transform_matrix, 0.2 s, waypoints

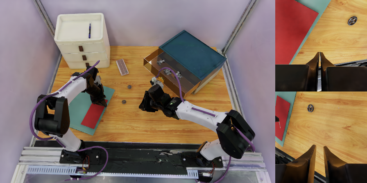R 247 -4 103, 50 52 -69, 17 -84 -51, 17. L 272 203 68, 10 -29 -95, 28 -91 31, 0. Camera -164 1 957, 51 2 -86, 3 -100 -1
right matrix: 0.849 0.172 0.500 0.247 -0.138 -0.841 0.523 -0.004 0.510 -0.513 -0.690 0.103; gripper: 0.017
left matrix: 0.956 0.275 0.104 0.272 0.294 -0.910 -0.293 0.203 0.014 0.310 -0.951 0.068; gripper: 0.000

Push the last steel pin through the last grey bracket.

right matrix: 0.840 0.263 0.474 0.236 -0.095 -0.789 0.607 0.008 0.534 -0.555 -0.638 0.102
left matrix: 0.947 0.270 0.172 0.283 0.320 -0.821 -0.474 0.155 0.014 0.504 -0.864 0.090
